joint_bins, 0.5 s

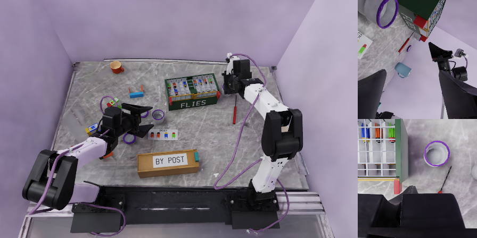R joints 8 107 81 -19 -1 -1, 488 -233 139, 70 12 -70, 17 -98 0, 0. L joints -17 77 28 22 19 -99, 326 116 147, 71 -55 -44, 52 -1 85, 82. Camera -164 16 965, 51 -3 -86, -1 -100 2

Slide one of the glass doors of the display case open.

129 132 114 146 129 129 0 128 128 128 128 128 128 239
